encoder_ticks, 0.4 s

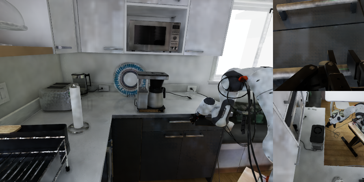R joints -33 47 -14 -102 -74 189 77, 573 -438 105, 41 -37 -84, 65 76 -2, 22. Camera 62 627 716, 76 -58 -30, -60 -80 3
1677,2580,1885,888,1201,4200,2929,22

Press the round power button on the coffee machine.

1643,2415,1995,725,1193,4119,2724,28
